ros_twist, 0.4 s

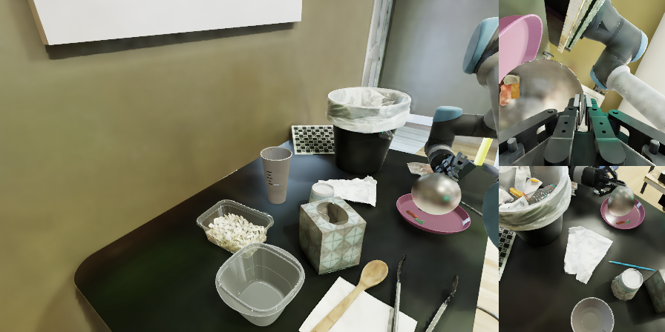R 300 -297 117, -36 93 9, -43 -25 87, 6. Camera 207 598 553, 63 -62 -47, -71 -70 -4

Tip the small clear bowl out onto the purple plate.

twist: {linear: {x: 0.001, y: -0.001, z: 0.000}, angular: {x: 0.00, y: 0.00, z: 0.00}}
gripper: {position: 0.000}
